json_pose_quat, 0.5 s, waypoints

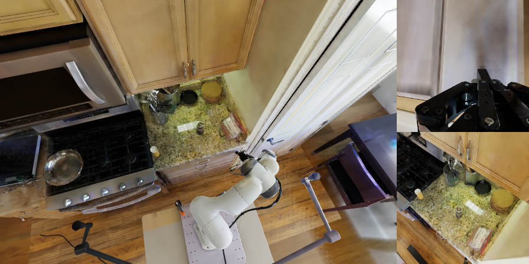R 441 -391 -105, 77 47 -43, 47 4 88, 0. Camera 4 59 1400, 42 -11 -90, -25 -97 0
{"arm": {"position": [0.441, -0.391, -0.105], "rotation": [0.209, 0.489, 0.690, 0.491], "gripper": 0.000}}

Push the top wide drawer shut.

{"arm": {"position": [0.452, -0.382, -0.103], "rotation": [0.198, 0.488, 0.684, 0.505]}}
